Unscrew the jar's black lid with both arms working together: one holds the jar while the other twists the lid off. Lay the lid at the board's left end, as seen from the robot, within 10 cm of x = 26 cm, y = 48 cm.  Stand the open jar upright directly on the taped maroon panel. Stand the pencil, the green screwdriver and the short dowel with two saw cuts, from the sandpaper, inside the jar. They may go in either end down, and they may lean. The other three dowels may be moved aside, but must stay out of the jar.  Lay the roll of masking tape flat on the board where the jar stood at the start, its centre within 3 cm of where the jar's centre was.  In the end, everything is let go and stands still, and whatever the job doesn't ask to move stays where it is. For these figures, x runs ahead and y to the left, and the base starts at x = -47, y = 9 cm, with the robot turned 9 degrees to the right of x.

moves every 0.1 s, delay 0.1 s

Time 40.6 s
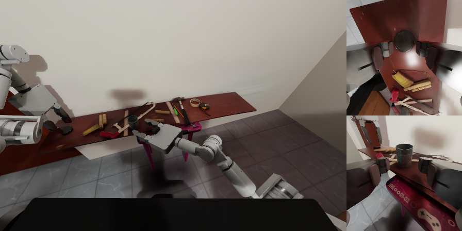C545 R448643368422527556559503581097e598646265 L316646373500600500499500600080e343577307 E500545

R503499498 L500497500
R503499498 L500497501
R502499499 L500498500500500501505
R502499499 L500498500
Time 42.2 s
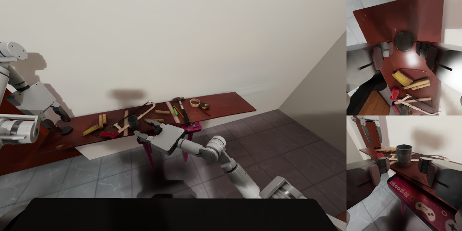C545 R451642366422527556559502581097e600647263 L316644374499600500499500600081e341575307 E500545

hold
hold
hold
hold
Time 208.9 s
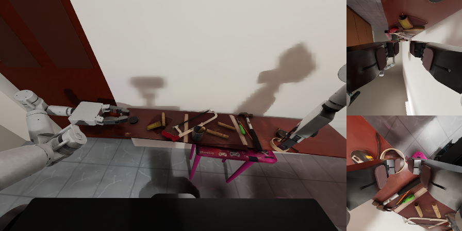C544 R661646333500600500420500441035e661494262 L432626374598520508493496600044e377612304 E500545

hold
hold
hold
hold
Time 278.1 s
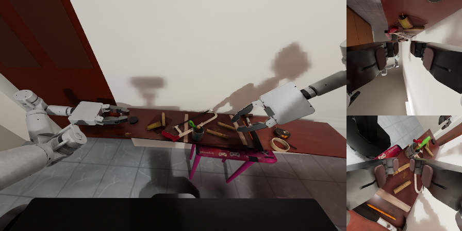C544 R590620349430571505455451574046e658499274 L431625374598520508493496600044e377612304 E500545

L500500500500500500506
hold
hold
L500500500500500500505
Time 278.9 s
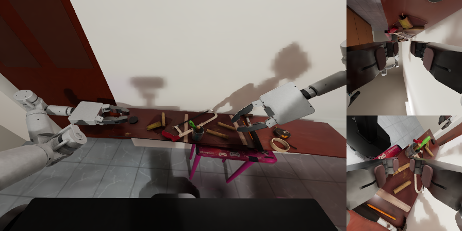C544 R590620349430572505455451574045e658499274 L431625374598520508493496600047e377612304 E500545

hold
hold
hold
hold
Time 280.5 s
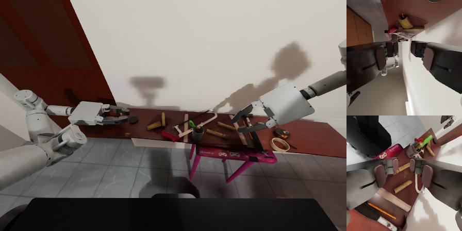C544 R592623349433574504450452572045e655497275 L431625374598520508493496600046e377612304 E500545

R544546486510477471500e448474512
R559541488510472467500e438472509 L500500500500500500505
R568528492509469467500e435476507
R567515498507470470500e438481504
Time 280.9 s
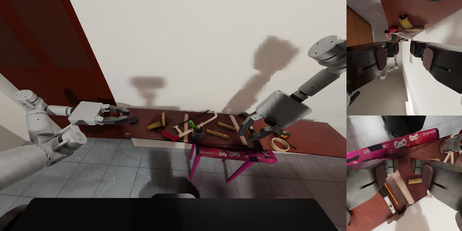C544 R613640344470595498413473541046e636488279 L431625374598520508493496600043e377612304 E500545

R556503503505476476500e448486500 L500500500500500500505
R534497503503485485500e467492498
R513498501501495494500e486496498
R502499500 L500500500500500500506
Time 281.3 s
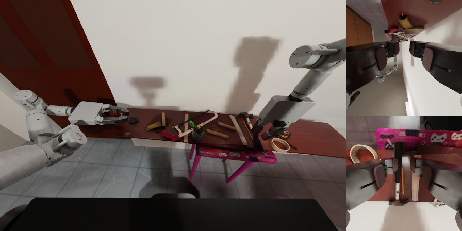C544 R632642344499600500401499512045e618483280 L431625374598520508493496600044e377612304 E500545

hold
hold
L500500500500500500505
hold
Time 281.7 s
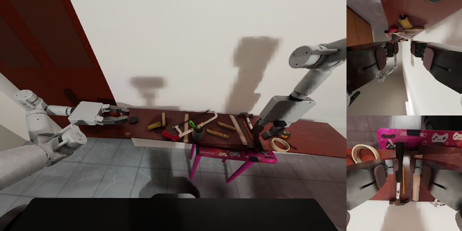C544 R632642344499600500401499512044e617483280 L431625374598520508493496600047e377612304 E500545

hold
L500500500500500500505
hold
hold
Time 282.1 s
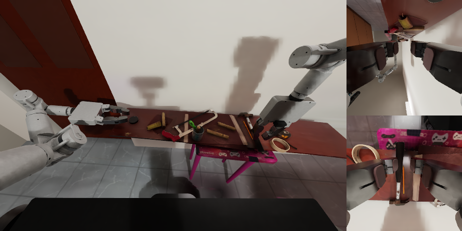C544 R632642344499600500401500512046e617483280 L431625374598520508493496600044e377612304 E500545

L500500500500500500505
hold
hold
L500500500500500500505
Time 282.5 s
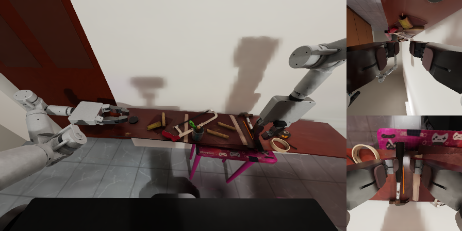C544 R632642344499600500401500512045e617483280 L431625374598520508493496600044e377612304 E500545

hold
hold
L500500500500500500505
hold
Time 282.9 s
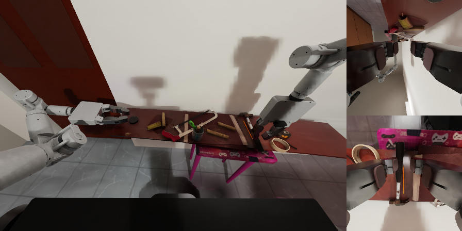C544 R632642344499600500401500512047e617483280 L431625374598520508493496600047e377612304 E500545

hold
L500500500500500500505
hold
hold
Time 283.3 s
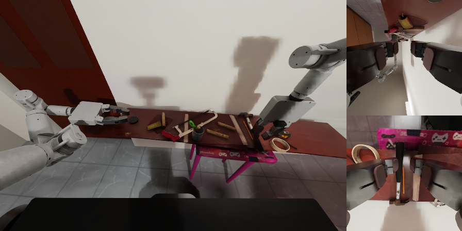C544 R632642344499600500401500512045e617483280 L431625374598520508493496600045e377612304 E500545

hold
hold
hold
hold
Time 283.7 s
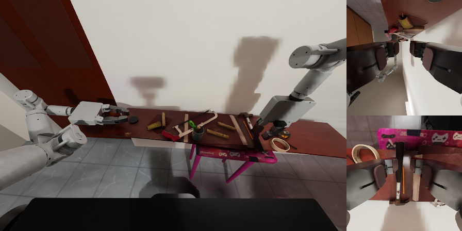C544 R632642344500600500401500512046e617483280 L431625374598520508493496600044e377612304 E500545

hold
hold
hold
hold
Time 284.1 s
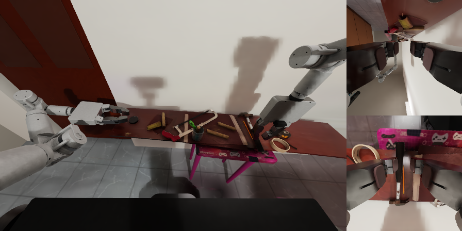C544 R632642344500600500401500512045e617483280 L431625374598520508493496600046e377612304 E500545

hold
hold
hold
hold
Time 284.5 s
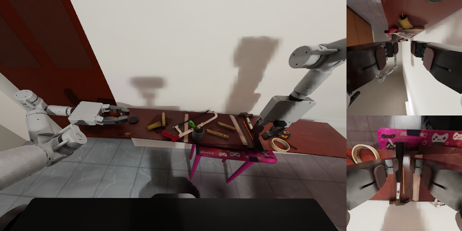C544 R632642344500600500401500512046e617483280 L431625374598520508493496600046e377612304 E500545

hold
L500500500500500500505
hold
hold
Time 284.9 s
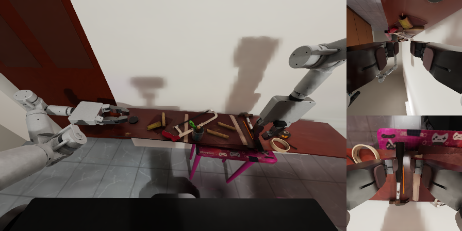C544 R632642344500600500401500512046e617483280 L431625374598520508493496600043e377612304 E500545

L500500500500500500506
hold
hold
L500500500500500500506
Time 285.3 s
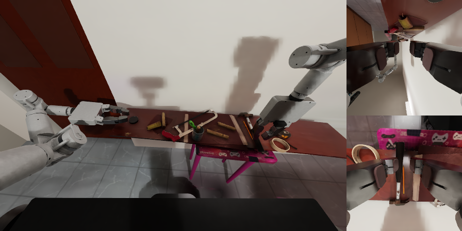C544 R632642344500600500401500512046e617483280 L431625374598520508493496600045e377612304 E500545

hold
hold
L500499500500500500505
hold
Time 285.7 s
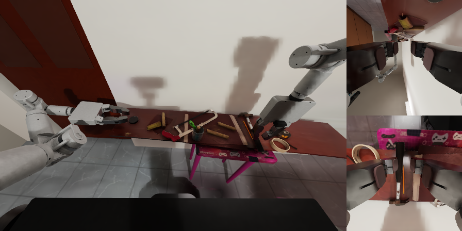C544 R632642344500600500401500512046e617483280 L431625374598520508493496600047e377612304 E500545

hold
L500500500500500500506
hold
hold
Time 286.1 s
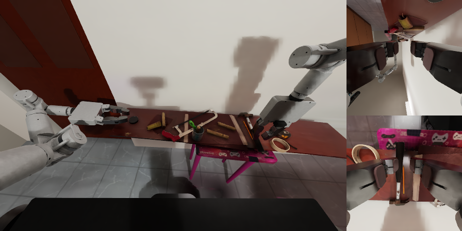C544 R632642344500600500401500512045e617483280 L431625374598520508493496600044e377612304 E500545

L500500500500500500505
hold
hold
hold
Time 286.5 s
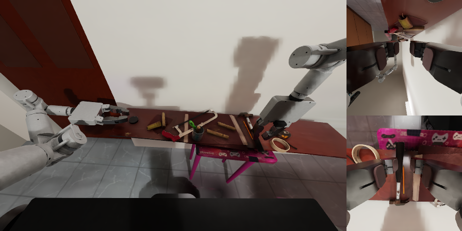C544 R632642344500600500401500512046e617483280 L431625374598520508493496600044e377612304 E500545

hold
hold
hold
hold
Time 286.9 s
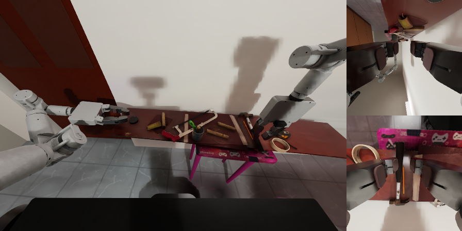C544 R632642344500600500401500512045e617483280 L431625374598520508493496600047e377612304 E500545

hold
hold
hold
hold
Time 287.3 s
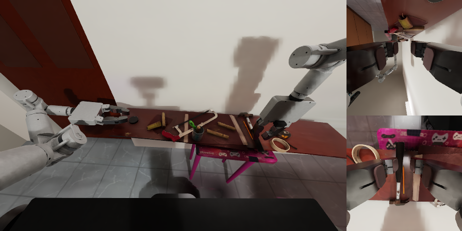C544 R632642344500600500401500512046e617483280 L431625374598520508493496600045e377612304 E500545

hold
L500500500500500500505
hold
hold
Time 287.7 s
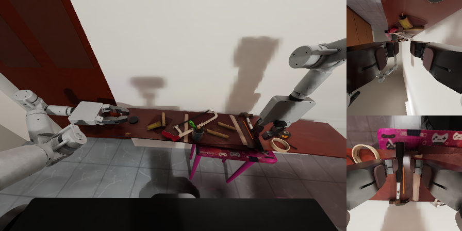C544 R632642344500600500401500512045e617483280 L431625374598520508493496600043e377612304 E500545

L500500500500500500505
hold
hold
L500500500500500500505
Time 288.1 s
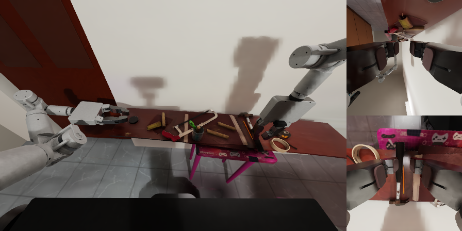C544 R632642344500600500401500512046e617483280 L431625374598520508493496600045e377612304 E500545

hold
hold
L500500500500500500506
hold
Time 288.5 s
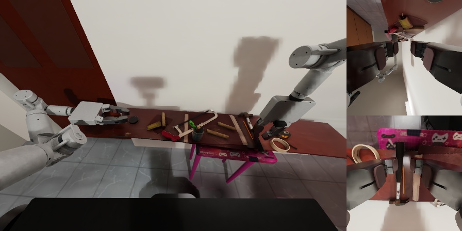C544 R632642344500600500401500512046e617483280 L431625374598520508493496600047e377612304 E500545

hold
L500500500500500500505
hold
hold
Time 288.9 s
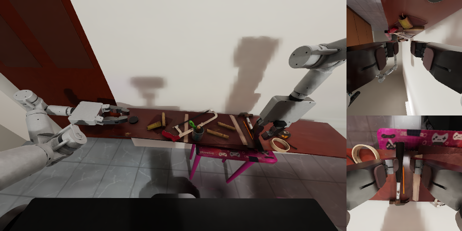C544 R632642344500600500401500512045e617483280 L431625374598520508493496600044e377612304 E500545

L500500500500500500505
hold
hold
hold
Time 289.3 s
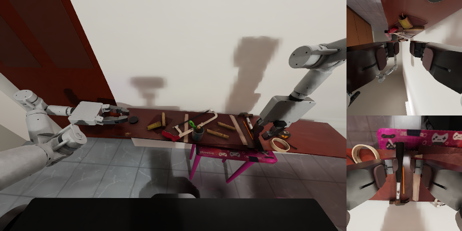C544 R632642344500600500401500512046e617483280 L431625374598520508493496600044e377612304 E500545

hold
hold
hold
hold
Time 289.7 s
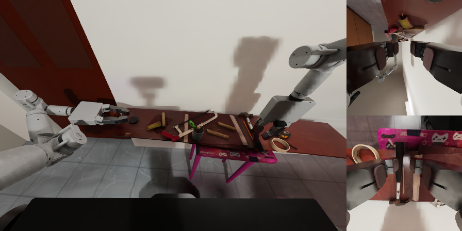C544 R632642344500600500401500512045e617483280 L431625374598520508493496600047e377612304 E500545

hold
hold
hold
hold
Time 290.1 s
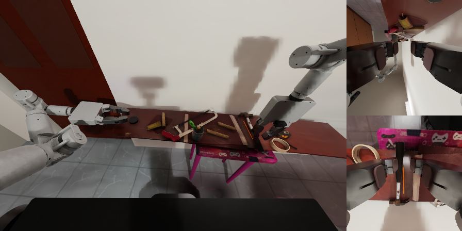C544 R632642344500600500401500512046e617483280 L431625374598520508493496600045e377612304 E500545

hold
hold
hold
hold
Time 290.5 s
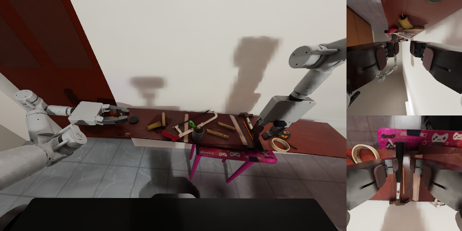C544 R632642344500600500401500512045e617483280 L431625374598520508493496600043e377612304 E500545

L500500500500500500505
hold
hold
L500500500500500500505
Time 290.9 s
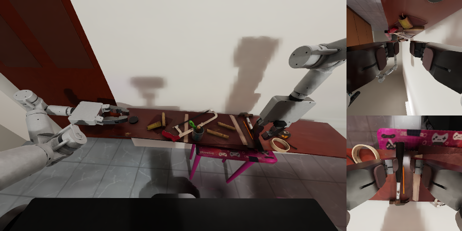C544 R632642344500600500401500512046e617483280 L431625374598520508493496600045e377612304 E500545

hold
hold
L500500500500500500506
hold
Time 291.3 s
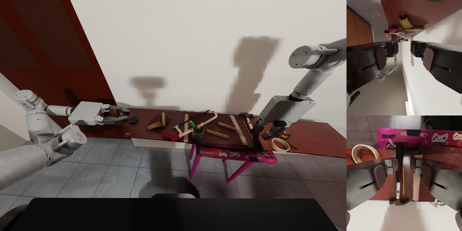C544 R632642344500600500401500512045e617483280 L431625374598520508493496600046e377612304 E500545

hold
L500500500500500500506
hold
hold
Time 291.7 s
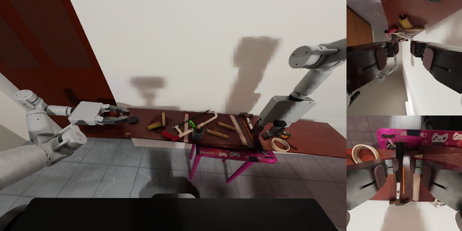C544 R632642344500600500401500512046e617483280 L431625374598520508493496600043e377612304 E500545

L500500500500500500506
hold
hold
L500500500500500500506
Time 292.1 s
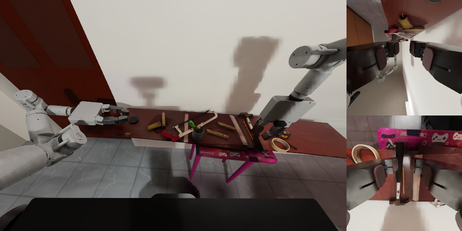C544 R632642344500600500401500512046e617483280 L431625374598520508493496600045e377612304 E500545

hold
hold
L500500500500500500505
hold
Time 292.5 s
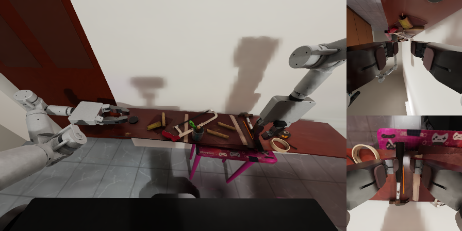C544 R632642344500600500401500512046e617483280 L431625374598520508493496600047e377612304 E500545

hold
L500500500500500500505
R500501506502498500486
R500501512503497500484
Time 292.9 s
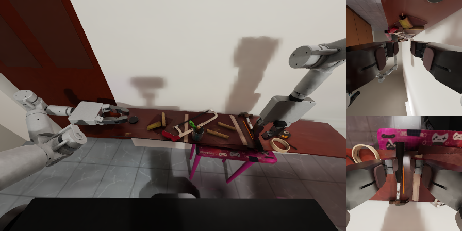C544 R632642345499600501401499511036e617483280 L431625374598520508493496600044e377612304 E500545

R500501513503497501500
R500502513503497501500
R500501514503497500500
R500501514503497500500
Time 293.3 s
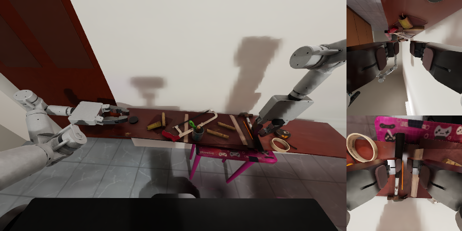C544 R632642350499600505400498508027e619483280 L431625374598520508493496600043e377612304 E500545

R500501513503497501500
R500502513504497501500
R500502514504497500500
R500501513503497500500 L500500500500500500505
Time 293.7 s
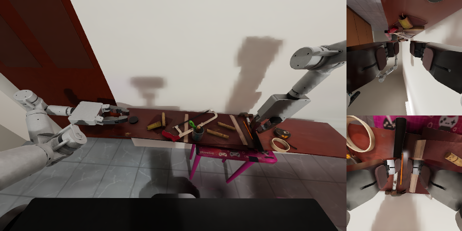C544 R633643357498599511400498502028e620484281 L431625374598520508493496600045e377612304 E500545

R499501514503497501500
R500501514503497501500
R500501514503497500500 L500500500500500500506
R500501513503497500500
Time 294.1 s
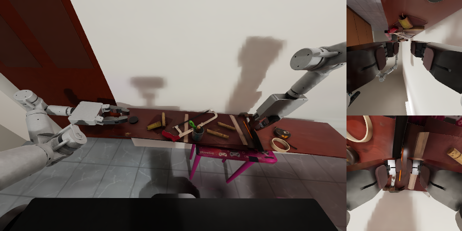C544 R632643362497599515400497498028e622485281 L431625374598520508493496600047e377612304 E500545

R500502512503497501500
R500501513504497501500 L500500500500500500505
R500501514504497500500
R500501514503497500500
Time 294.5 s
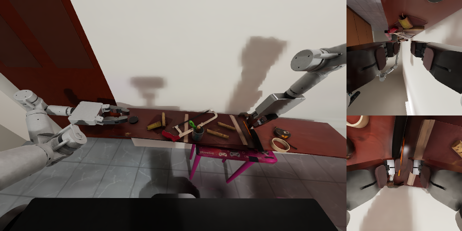C544 R633644368495598520400497493029e625486282 L431625374598520508493496600044e377612304 E500545

R500502514503497501500
R500502514503497501500
R500501512503497500500
R500501513503497500500
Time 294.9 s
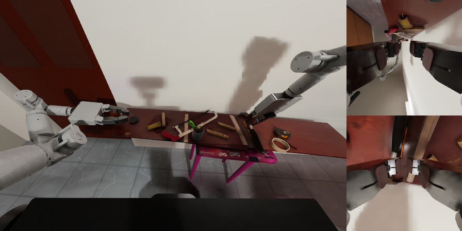C544 R633644374494597524401497488028e627487283 L431625374598520508493496600044e377612304 E500545

R500502513503497501500
R500502513503497501500
R500501514504497501500
R500501514504497500500
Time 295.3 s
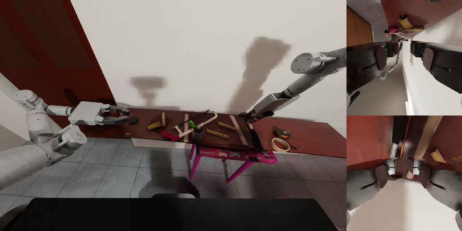C544 R633645380492595529402497483029e630489284 L431625374598520508493496600047e377612304 E500545

R500502512503498500500
R500502511502498501500
R500501508502498501500
R500501508
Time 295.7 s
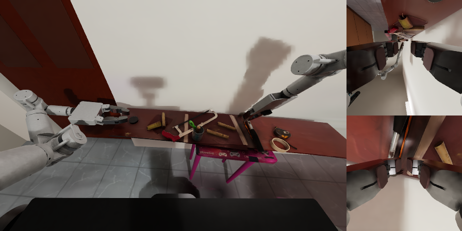C544 R633645385490594533402497479029e632490285 L431625374598520508493496600045e377612304 E500545

R500501508502498500500
R500501508502498500500
R500500508502499500500
R500501507502498500500
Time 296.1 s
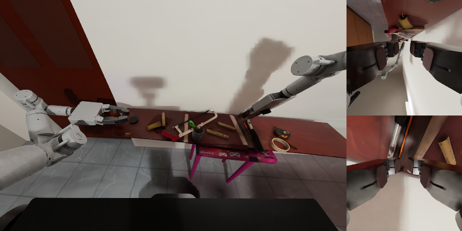C544 R633645388489593535403497477030e634492286 L431625374598520508493496600043e377612304 E500545

R500501506 L500500500500500500505
R500501505501499501500
R500500505
R500500504501499500500 L500500500500500500506
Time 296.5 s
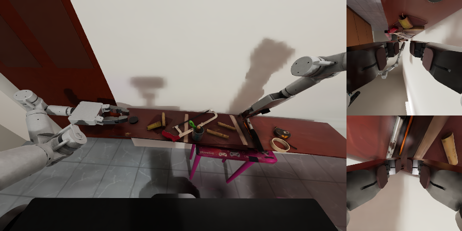C544 R632646390488592536403497475027e636493286 L431625374598520508493496600042e377612304 E500545

R500500504
R500501504501499500500
R500501503 L500500500500500500505
R500501503
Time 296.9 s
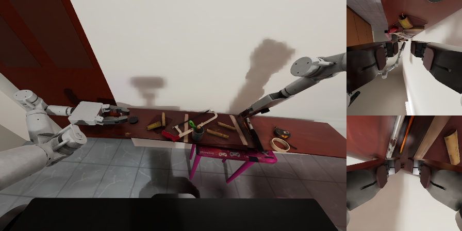C544 R633646392488592537404498473031e637493286 L431625374598520508493496600047e377612304 E500545

R500500503501499500500
R500500502 L500500500500500500505
R500500502
R500500502501500500500
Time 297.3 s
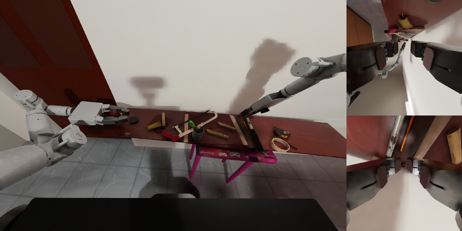C544 R633646394487591538404498473028e637494287 L431625374598520508493496600044e377612304 E500545

R500500502 L500500500500500500505
R500501502501499500500
R500501503
R500500502
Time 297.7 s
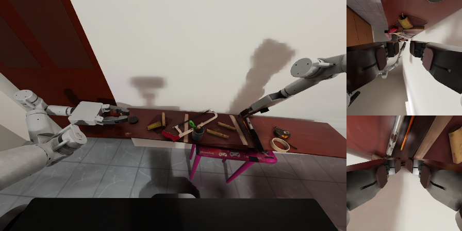C544 R633646395487591540404498472030e638494287 L431625374598520508493496600044e377612304 E500545

R500500502
R500500503501499501500
R499500502
hold
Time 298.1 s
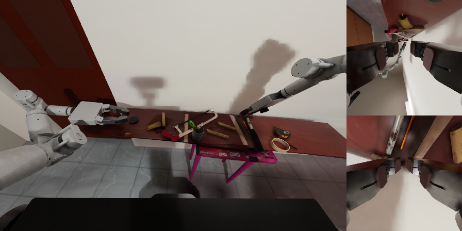C544 R633646395486591540404498471028e639495287 L431625374598520508493496600047e377612304 E500545

hold
hold
hold
hold
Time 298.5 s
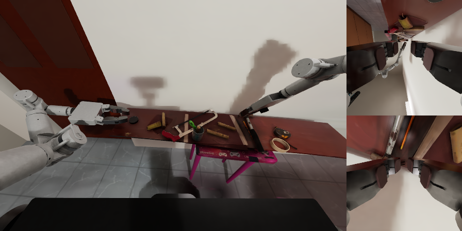C544 R633646395486590540404498471031e639495287 L431625374598520508493496600048e377612304 E500545

hold
hold
hold
hold
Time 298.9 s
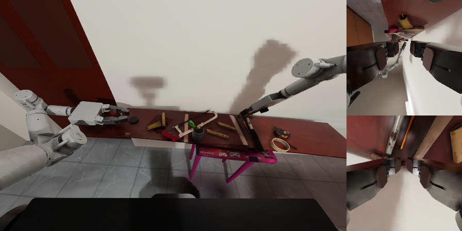C544 R633646396486590540404498471028e639495287 L431625374598520508493496600043e377612304 E500545

L500499500500500500505
hold
hold
L500500500500500500505
